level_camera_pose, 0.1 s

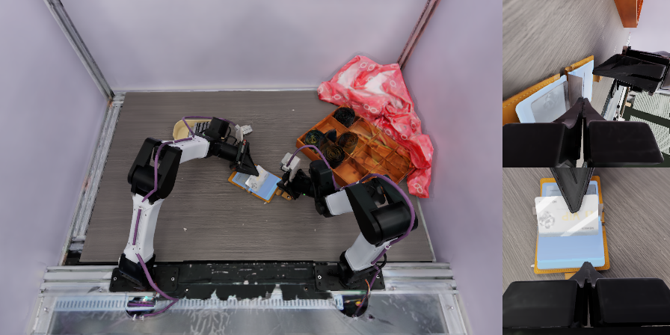R 82 945 465, -76 43 50, 55 0 84, 0. L 0 933 505, 90 43 -13, 39 -89 -24, 0. Camera 966, -1 87 49, 100 2 0
R520736366424543550555500584000 L500733376590543487539411476000

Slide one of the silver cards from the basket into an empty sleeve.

R521737366426545550556501583000 L501733376590541487538410477000
